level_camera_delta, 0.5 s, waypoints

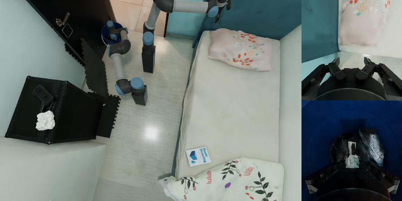R -510 1644 1323, -10 97 22, 92 0 40, 34. L 624 1099 1078, 18 98 1, -12 3 -99, 85. Camera 1881, 0 97 23, 100 0 0

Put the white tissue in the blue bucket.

R499500499499499500545 L500500500500500500501
